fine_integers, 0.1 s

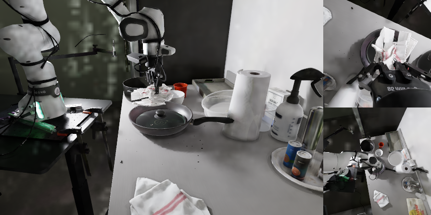R 475 103 180, 0 -2 -100, -62 78 -2, 34. Camera 671 -777 503, -17 90 -41, 98 18 -1
47528,10275,17989,10325,-29586,297,3375

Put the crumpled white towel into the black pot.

45702,15005,18971,9330,-29956,20,0
